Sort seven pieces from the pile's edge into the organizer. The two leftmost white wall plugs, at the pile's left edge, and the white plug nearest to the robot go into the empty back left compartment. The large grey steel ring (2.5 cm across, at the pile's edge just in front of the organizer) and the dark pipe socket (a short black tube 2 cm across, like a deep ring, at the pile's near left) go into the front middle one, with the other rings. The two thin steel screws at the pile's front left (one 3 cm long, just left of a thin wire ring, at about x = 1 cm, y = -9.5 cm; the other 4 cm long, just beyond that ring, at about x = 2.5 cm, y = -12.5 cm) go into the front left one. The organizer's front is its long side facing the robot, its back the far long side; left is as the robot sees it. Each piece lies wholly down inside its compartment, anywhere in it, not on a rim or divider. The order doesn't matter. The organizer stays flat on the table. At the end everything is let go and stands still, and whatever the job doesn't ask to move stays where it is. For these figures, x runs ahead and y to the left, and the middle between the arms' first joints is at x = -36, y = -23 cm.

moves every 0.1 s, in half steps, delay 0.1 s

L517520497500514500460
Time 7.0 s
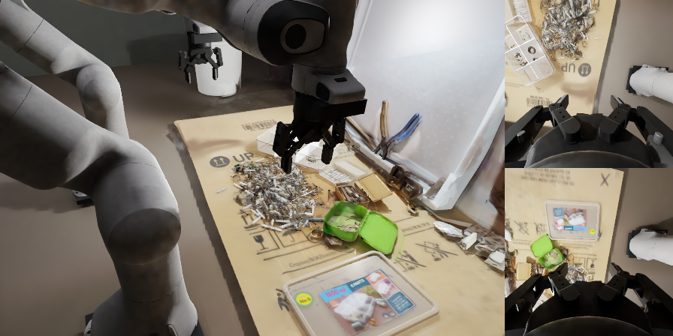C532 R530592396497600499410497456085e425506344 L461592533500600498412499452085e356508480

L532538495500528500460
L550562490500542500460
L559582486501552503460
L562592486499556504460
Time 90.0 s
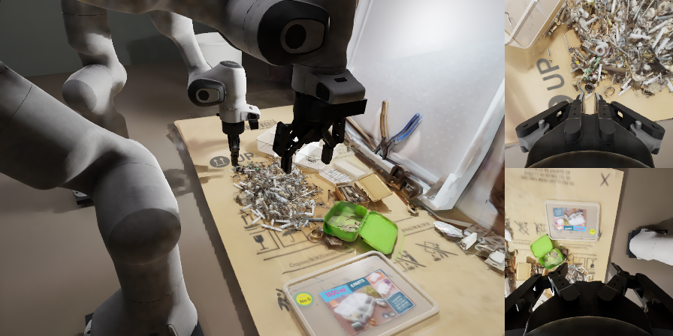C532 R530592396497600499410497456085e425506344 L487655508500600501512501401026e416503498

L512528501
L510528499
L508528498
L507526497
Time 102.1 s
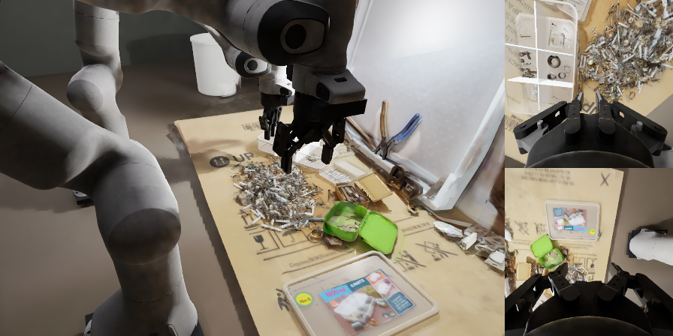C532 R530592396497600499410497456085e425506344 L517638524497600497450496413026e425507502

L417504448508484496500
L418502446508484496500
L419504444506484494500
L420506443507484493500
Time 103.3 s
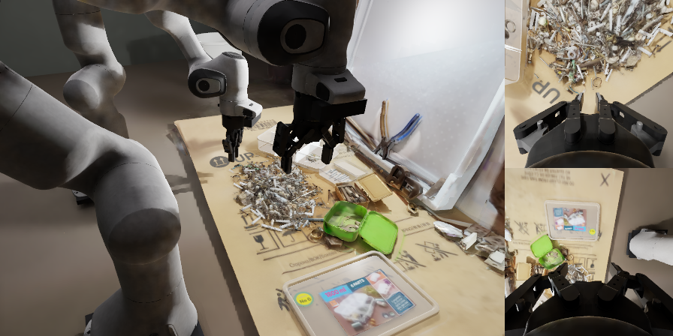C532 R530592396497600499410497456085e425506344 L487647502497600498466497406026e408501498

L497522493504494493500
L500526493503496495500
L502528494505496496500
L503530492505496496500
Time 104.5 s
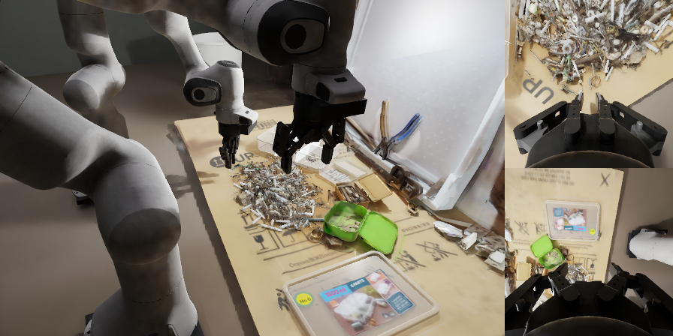C532 R530592396497600499410497456085e425506344 L484653501498600499468499405026e412502497

L505510496
L504508498
L503504499
hold
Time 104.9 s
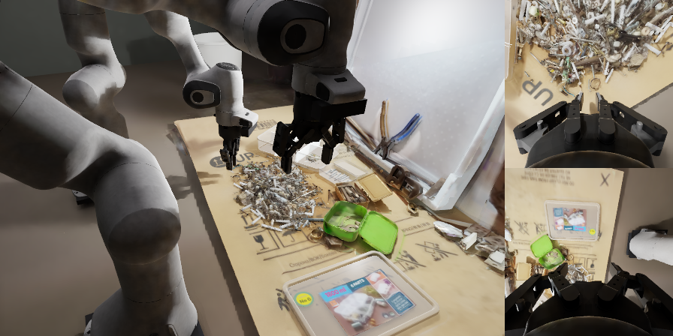C532 R530592396497600499410497456085e425506344 L485654500499600501469500405026e413502497

L502498504
L502498504
L502498504
L501498503
L501498503
L501498503
L501498503
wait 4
L514506497498502499484
L525514495497502501484
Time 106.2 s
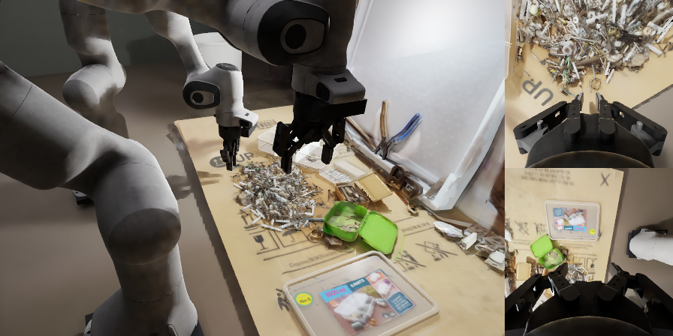C532 R530592396497600499410497456085e425506344 L485654501500600501469501405025e414503497

L530526494497502501487
L529534493
L523534491
L517536489
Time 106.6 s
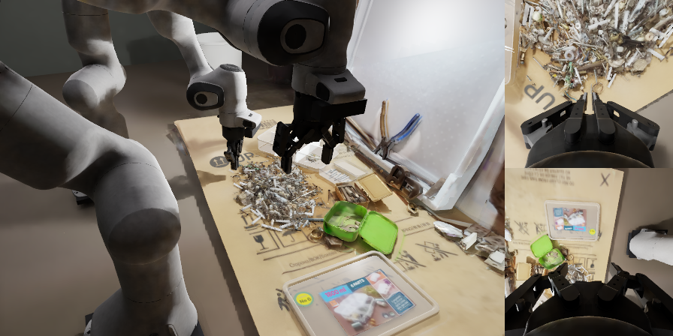C532 R530592396497600499410497456085e425506344 L488655501500600501469501405011e416504497

L512534489
L510530488
L508530488
L506530487
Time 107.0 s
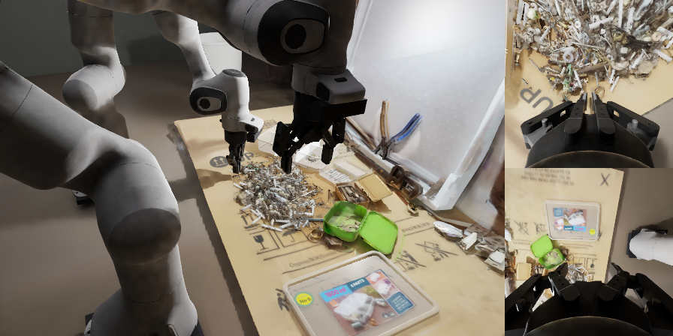C532 R530592396497600499410497456085e425506344 L490659501500600501469501405011e421505496

L505524489
L505522489
L504518491
L504514491
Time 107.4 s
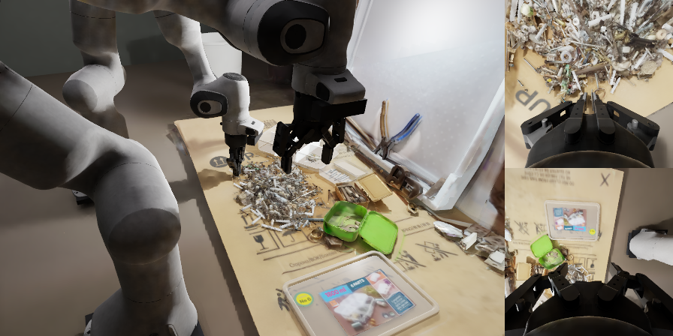C532 R530592396497600499410497456085e425506344 L490661501499600501469501405011e424507496

L504512491
L504510491
L504510491
L503508492
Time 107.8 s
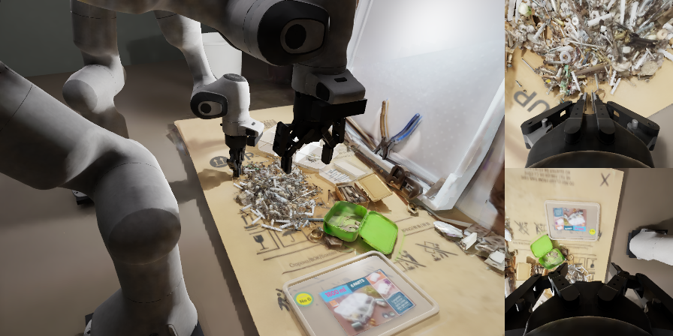C532 R530592396497600499410497456085e425506344 L490662500500600500469500405011e425507496

L502508497
L501508498
L500506500
L501506503
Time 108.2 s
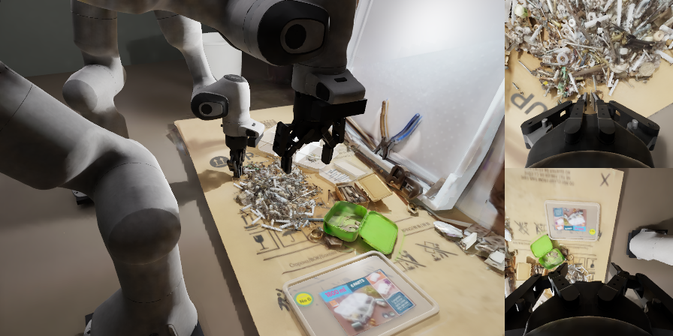C532 R530592396497600499410497456085e425506344 L490662499499600500468499405011e425507496

L499504504
L501502506
L501500506
L499500504
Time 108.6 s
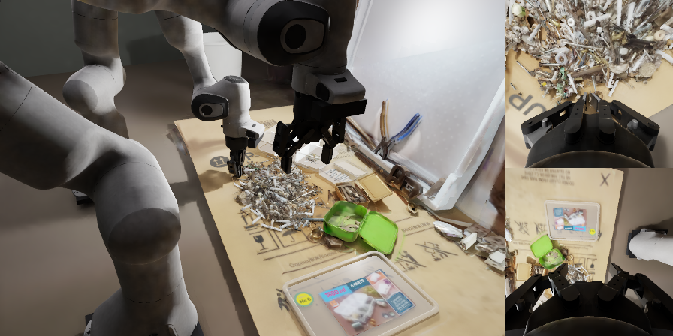C532 R530592396497600499410497456085e425506344 L490663499499600499468499405011e426508496

L499500504
L499500504
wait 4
L499494502
L499486502
L500482500
L504478498
L505482496
L506486494
L502490494
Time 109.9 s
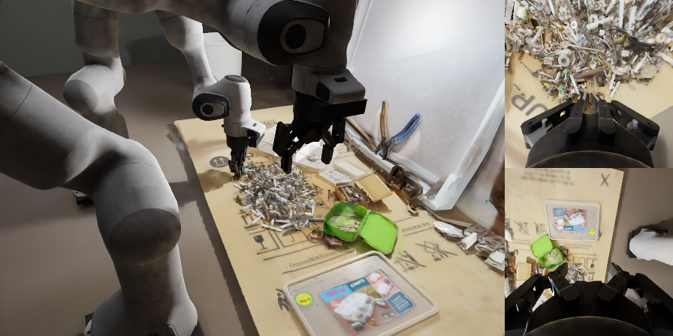C532 R530592396497600499410497456085e425506344 L492663499500600499469500405011e426508496

L499496494
L499498494
L497502493
L497504493
L497504493
L499504494
L499504494
L499502494
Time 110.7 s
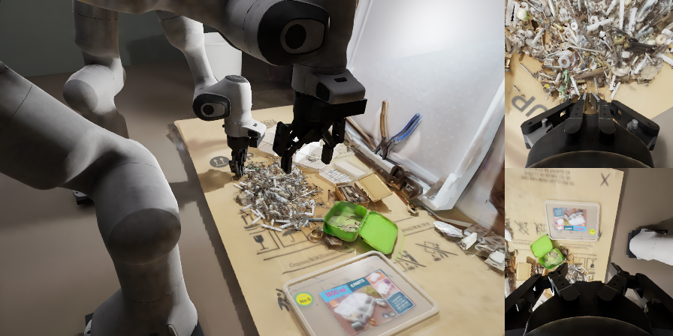C532 R530592396497600499410497456085e425506344 L492663499500600499469500405011e426508496

L499500494
L499500494
L499500494
L499500494
L499500494
L499500494
L499500494
L499500494
L499500494
L499500494
L495500497
L491500499
L488498504
L484496506
L484490506
L482482505
L482474505
L482466505
L482458505
L483450503
L484456506
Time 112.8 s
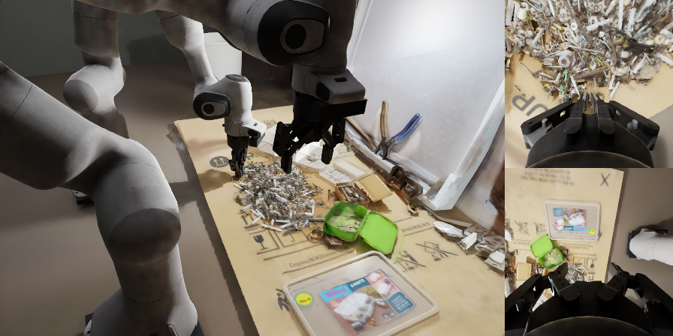C532 R530592396497600499410497456085e425506344 L492662499499600499468499405011e425507496

L484460506
L484468506
L482472505
L482474505
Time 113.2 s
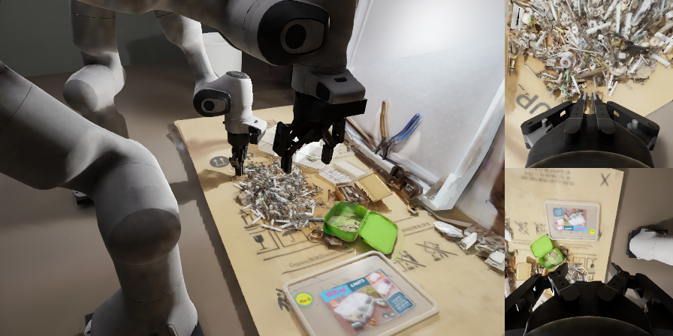C532 R530592396497600499410497456085e425506344 L492660499499600499468499405011e423506496

L482474505
L488474504
L492476502
L498484499
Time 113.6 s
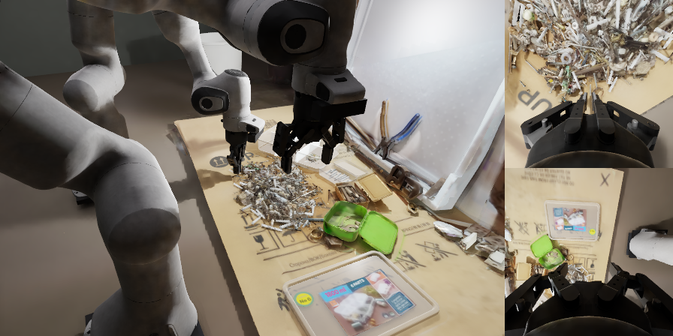C532 R530592396497600499410497456085e425506344 L490658500499600499468499405011e421505496

L499492497
hold
L503504499
L503506499
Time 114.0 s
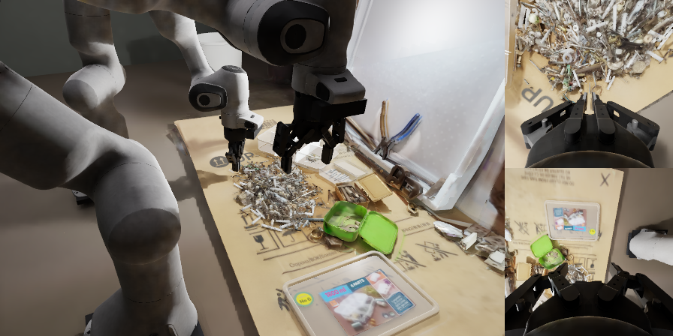C532 R530592396497600499410497456085e425506344 L489656500500600499468499405011e418504496

L503506502
L503506502
L503506502
L504506501
L504506501
L504506501
L504504501
L507502500
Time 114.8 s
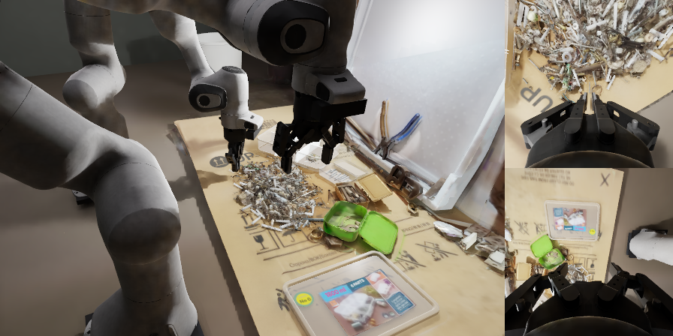C532 R530592396497600499410497456085e425506344 L489656500499600500468499405011e418504496

L507502500
L506500499
hold
hold
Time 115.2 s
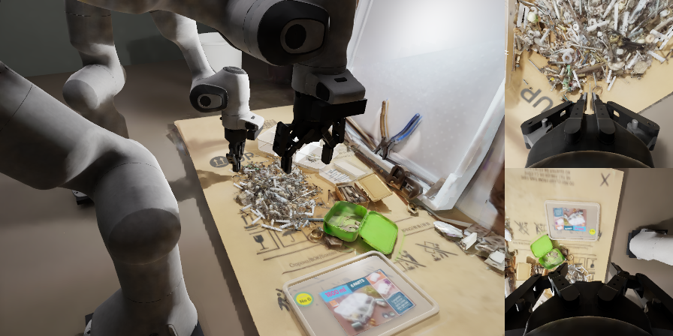C532 R530592396497600499410497456085e425506344 L490657500499600500468499405011e419505496

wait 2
L504506498500500500506
L506512494501500498506
L509518494501500498505
L510520492
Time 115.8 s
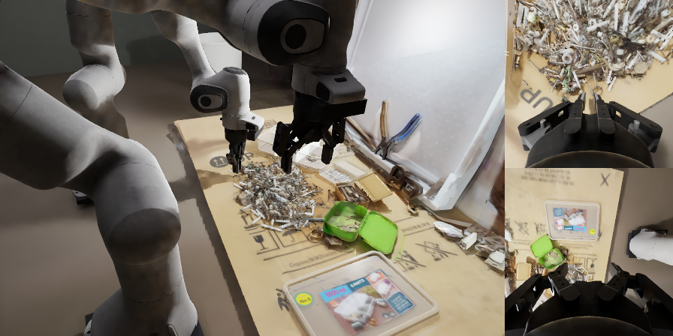C532 R530592396497600499410497456085e425506344 L490657500499600500468499405017e420505496

L509522494
L508522496
L506520494
L505518496
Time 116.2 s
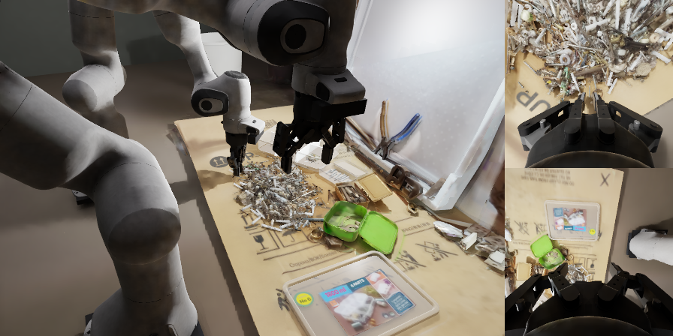C532 R530592396497600499410497456085e425506344 L490660499499600500468500405017e423506496

L505516496
L503514495
L504512493
L504510493
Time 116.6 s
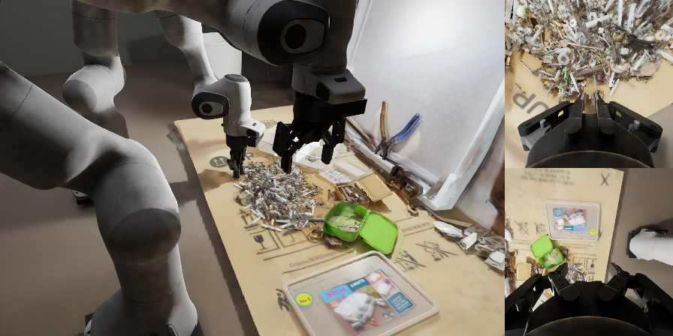C532 R530592396497600499410497456085e425506344 L490662500499600501468500405017e425507496

L504506493
L506504494
L505502496
L505500496
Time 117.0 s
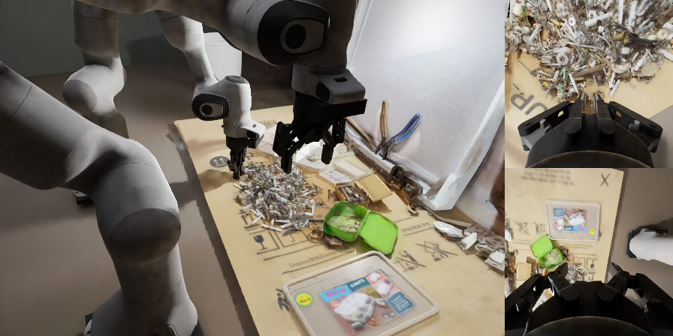C532 R530592396497600499410497456085e425506344 L491663499499600501468500405017e426508496

L503500495
L503500495
hold
hold
hold
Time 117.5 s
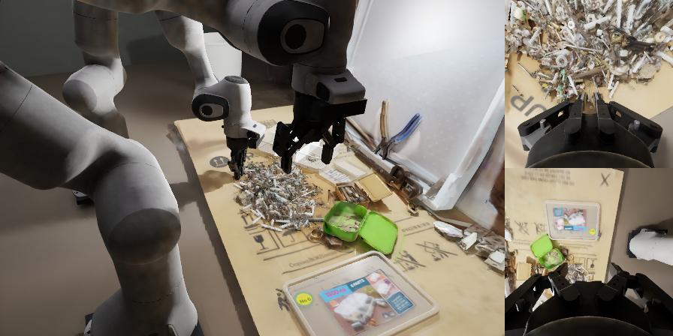C532 R530592396497600499410497456085e425506344 L491663499500600500468500405017e426508496

hold
hold
L499500502500500500483
L499502502500500500483
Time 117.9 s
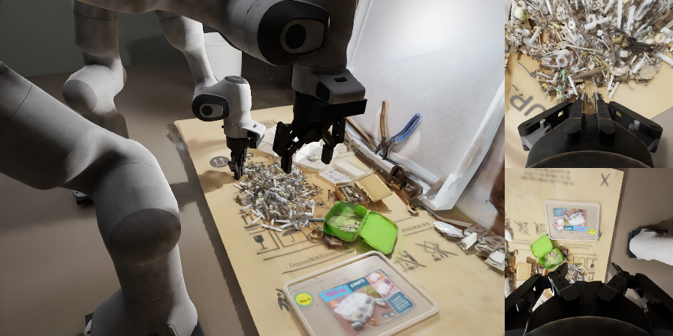C532 R530592396497600499410497456085e425506344 L491663498500600500469500405014e426508496

L498502503500500500485
L497502505500500500494
L497502505
L496502502
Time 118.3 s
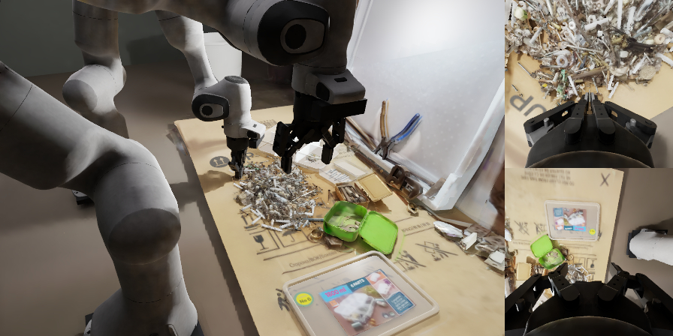C532 R530592396497600499410497456085e425506344 L491663499500600500469500405004e426508496

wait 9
L497476501
L497452501
L499408509501504503496
L498368518501508503496
L504354553502514501496
L509354585501518498496
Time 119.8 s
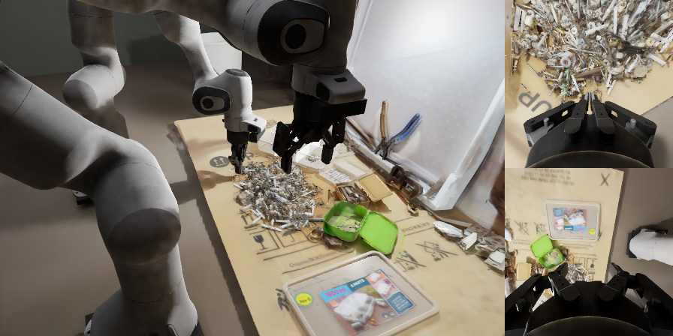C532 R530592396497600499410497456085e425506344 L492656500499600500467499406004e420505496

L512390606501518498496
L512428609502516501496
L515456604502516504496
L511474567502512504496
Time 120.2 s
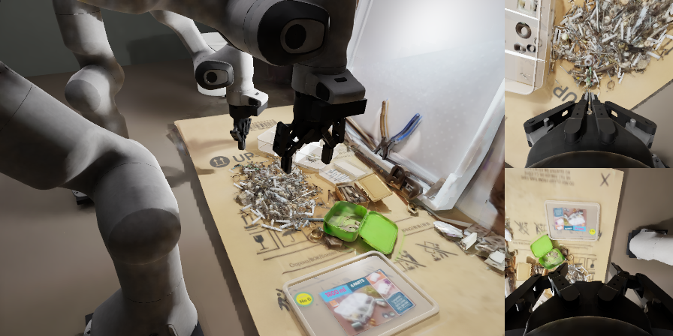C532 R530592396497600499410497456085e425506344 L494641514502600499460500408004e408501500

L524480561502512504496
L537482563501512506496
L550482576503514507496
L543486562501510506496
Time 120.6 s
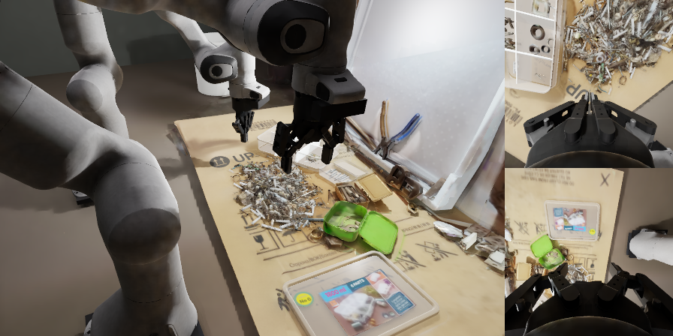C532 R530592396497600499410497456085e425506344 L497640524502600500455501411004e409502501

L550486562501510506496
L556486561501510506496
L566484567499512504496
L554484552498508506496
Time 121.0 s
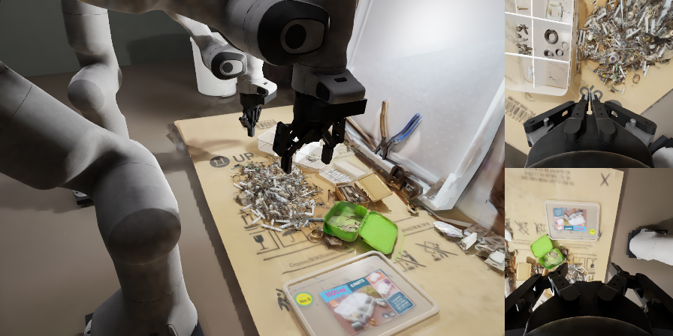C532 R530592396497600499410497456085e425506344 L503639533502600501450502413004e415503503

L557484555498510506496
L563484556498510506496
L572482562498512503496
L578490566498512503496
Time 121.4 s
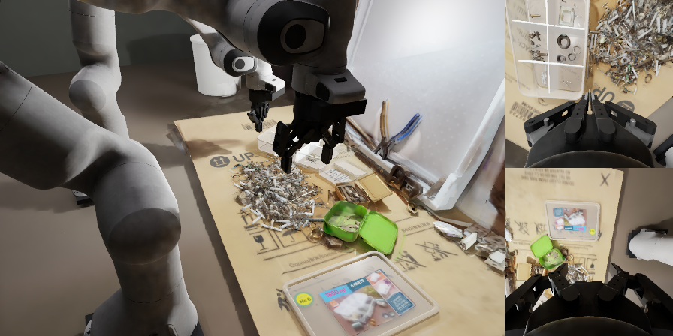C532 R530592396497600499410497456085e425506344 L511638541501600501446502416004e422506505

L581500570499512504496
L567502554499510504496
L551526536498506506496
L536546519497504505496
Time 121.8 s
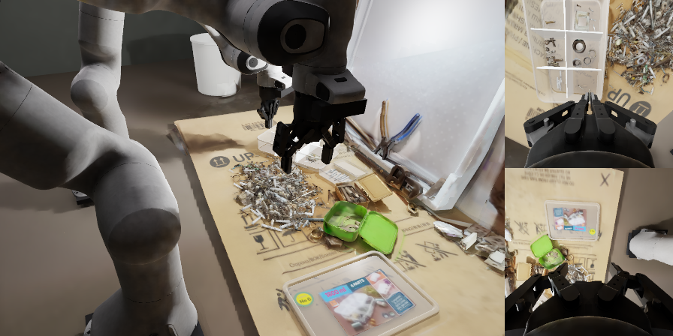C532 R530592396497600499410497456085e425506344 L520640551501600501441502419004e430511508

L521556504
L517558497
L518534498
L518526498
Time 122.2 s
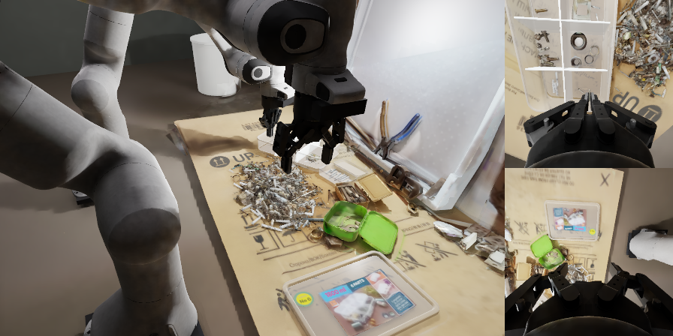C532 R530592396497600499410497456085e425506344 L520650551498600500440499420004e437516510

L520518499
L520510499
L520510499
L520508499
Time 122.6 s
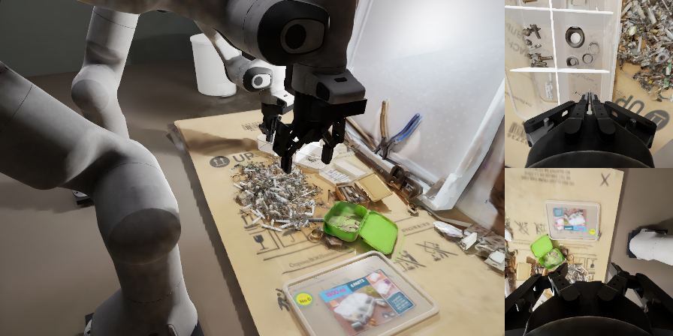C532 R530592396497600499410497456085e425506344 L520657551498600500440499420004e440519511

L519506500
L519502500
L521500502
L522500500
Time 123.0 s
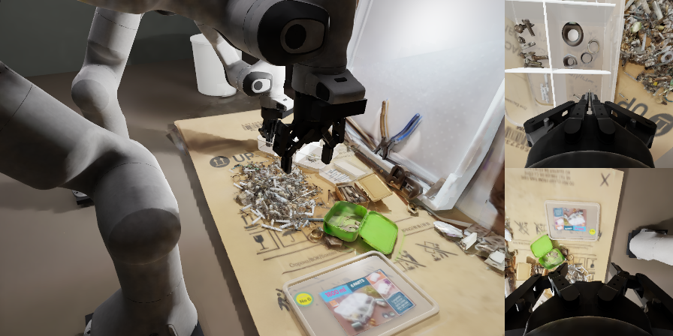C532 R530592396497600499410497456085e425506344 L520660550498600500440499420004e442520511

L522500500
L522498500
L521494502
L521488502
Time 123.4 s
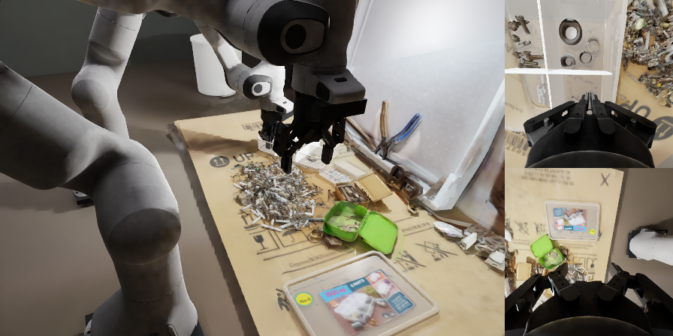C532 R530592396497600499410497456085e425506344 L520662550498600500440499420004e443521511

L521488502
L521488502
L521488502
L518488502
L513490502
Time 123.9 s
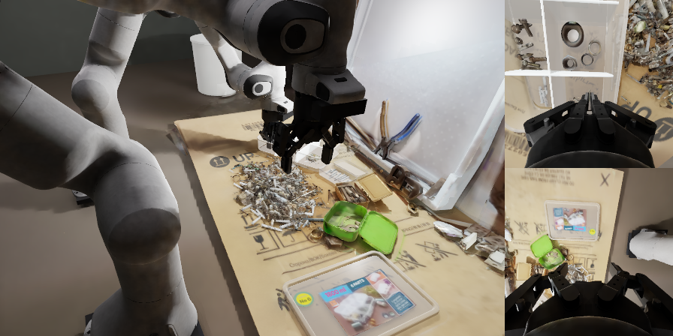C532 R530592396497600499410497456085e425506344 L521661550499600500440500420004e443521511

L504494501
L500496500
L497498498
L497500498
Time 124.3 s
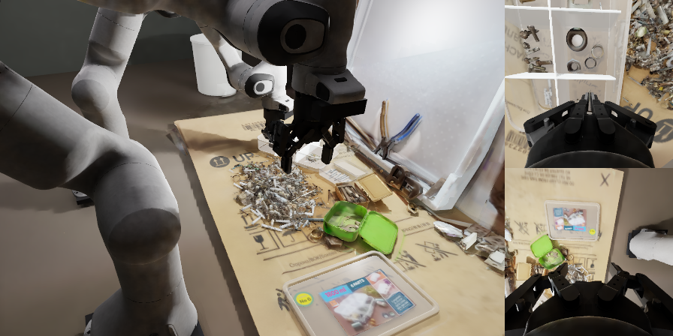C532 R530592396497600499410497456085e425506344 L523660551500600500440500420004e443521511

L497500498
L497500498
hold
hold
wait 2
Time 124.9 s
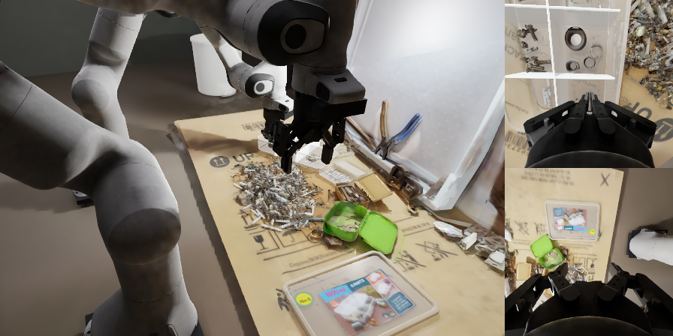C532 R530592396497600499410497456085e425506344 L523660550499600500440500420004e443521511

L500498500500500500514
L500498500500500500507
L500498500500500500506
hold
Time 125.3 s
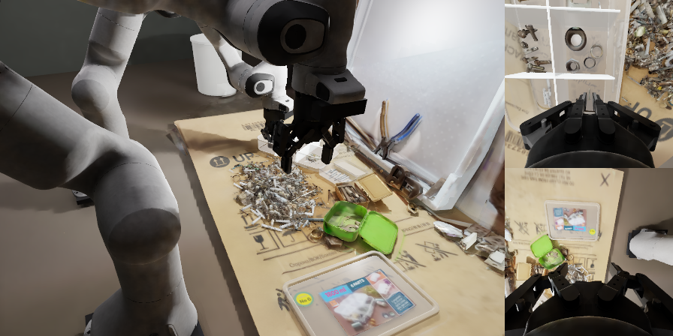C532 R530592396497600499410497456085e425506344 L523660550499600500440500420012e443521511

hold
hold
L498474499
L498448499
L498404499501498498500
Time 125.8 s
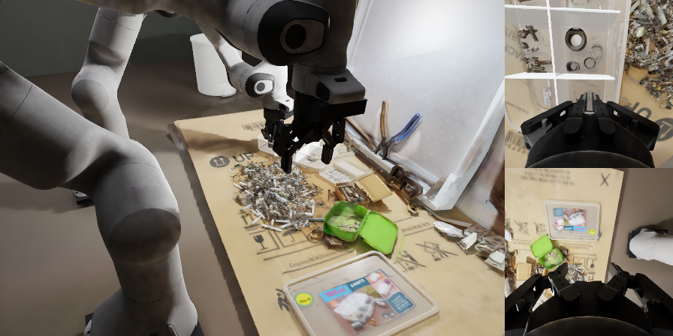C532 R530592396497600499410497456085e425506344 L523660550499600500440499420011e442521511

L494368498503496499500
L474360473503484499500
L456366447504472501500
L439412421506466502500
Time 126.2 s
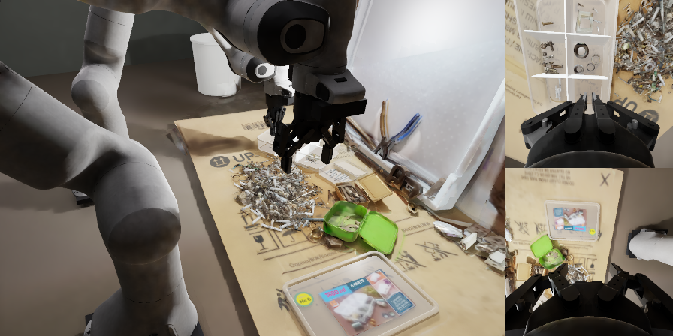C532 R530592396497600499410497456085e425506344 L524642548501600498444499417011e434514509

L428458407505468503500
L421492405505468503500
L433504434505476503500
L439508440507476500500
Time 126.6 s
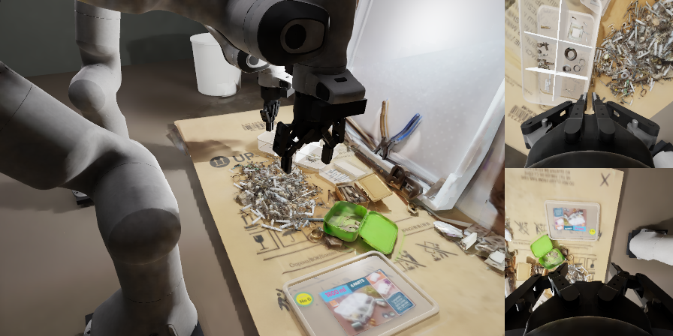C532 R530592396497600499410497456085e425506344 L518636536499600497455497411011e426508505

L442506440507476497500
L439506429508472496500
L452502442508480496500
L451500436508478496500
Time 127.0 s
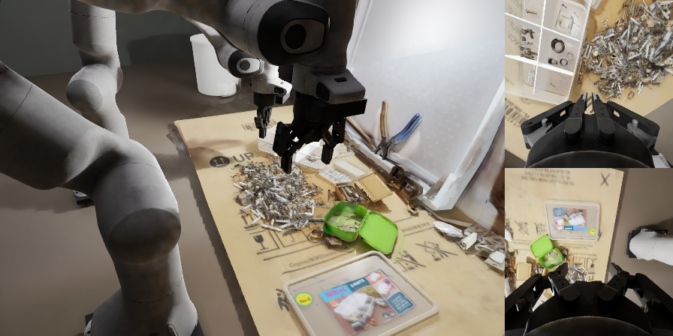C532 R530592396497600499410497456085e425506344 L512638527497600498465497406011e421506502

L449500433506476494500
L444504422506474494500
L453502438506480494500
L450504434506478494500
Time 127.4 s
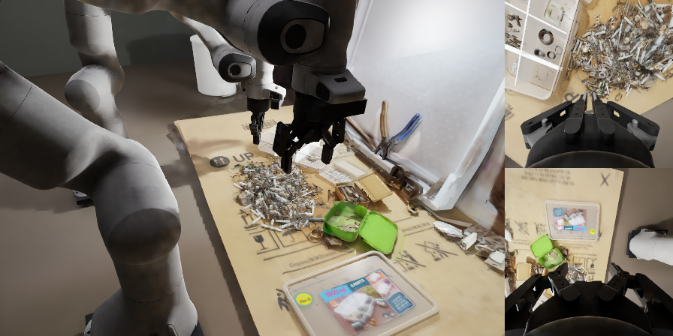C532 R530592396497600499410497456085e425506344 L506640517497600498475497403011e417504500

L449504433506476494500
L444508422506474494500
L454504439504480493500
L454516439504480493500
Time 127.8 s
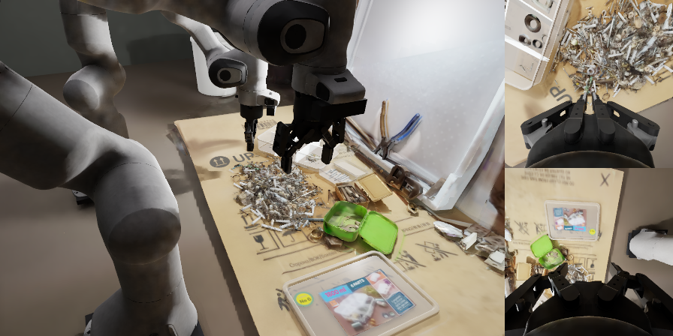C532 R530592396497600499410497456085e425506344 L501641507496600499486498401011e413503498

L455524444504478493500
L457530445504476493500
L459532449504480493500
L470520466504486493500
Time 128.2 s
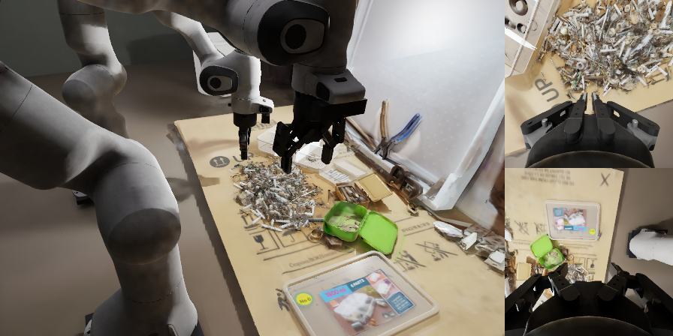C532 R530592396497600499410497456085e425506344 L496645499497600499495499400011e412502497

L478524478503490495500
L486526486503492495500
L488530490503492495500
L489532488503494495500
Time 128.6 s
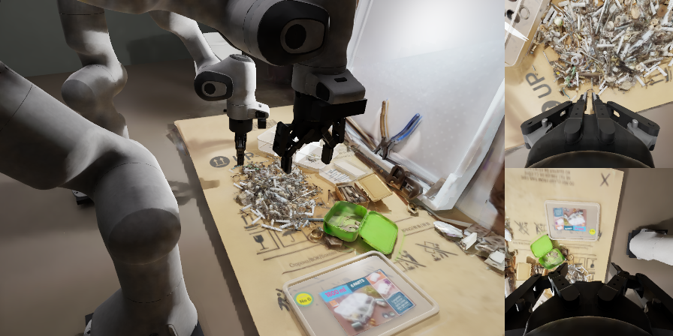C532 R530592396497600499410497456085e425506344 L493647496497600499500499400011e412502496

L490532486503494495500
L492530487503494495500
L493530486503494495500
L492530487502496497500
